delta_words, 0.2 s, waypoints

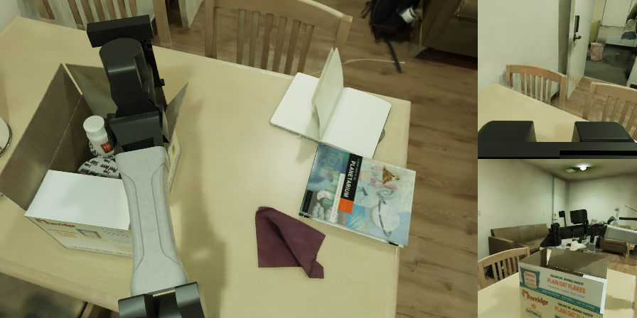R -193 509 526, -22 16 96, 97 0 23, 8. Camera 814, 0 85 52, 100 0 0

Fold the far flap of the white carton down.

R right 1 away 6 tipaway 1 tipleft 1
